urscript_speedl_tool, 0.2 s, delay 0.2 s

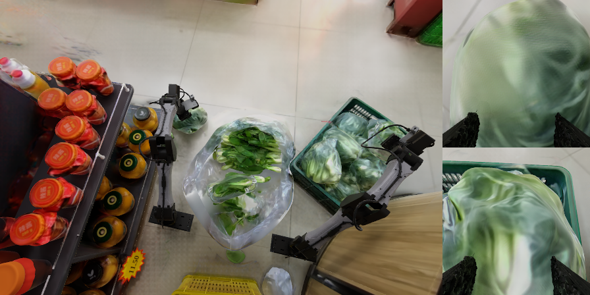R 782 889 354, 50 69 53, 73 -1 -68, 56. L -207 1071 619, 22 93 30, 48 16 -86, 57. Camera 1213, -1 94 35, 100 1 0

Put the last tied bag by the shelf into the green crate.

speedl(in_tool([-0.105, -0.198, -0.154, 0.33, -0.14, -0.32]), a=5) # right
rq_move(102) # right
speedl(in_tool([-0.004, 0.004, 0.010, 0.00, 0.00, -0.02]), a=5) # left
rq_move(136) # left
